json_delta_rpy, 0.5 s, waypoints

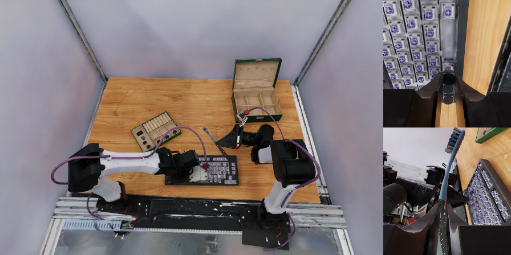R 266 -91 150, 7 100 2, 32 -1 -95, 9. L 119 61 48, 9 -26 -96, -99 -11 -6, 14. Camera -146 -47 954, 50 9 -86, 13 -99 -3

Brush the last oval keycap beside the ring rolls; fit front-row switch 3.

{"right": {"position": {"x": -2.2, "y": 1.5, "z": -0.2}, "rotation": {"roll": 0.0, "pitch": 0.0, "yaw": 0.7}, "grip": 0.00}, "left": {"position": {"x": -6.8, "y": 16.5, "z": -29.1}, "rotation": {"roll": 5.5, "pitch": 2.4, "yaw": 0.0}, "grip": 0.00}}
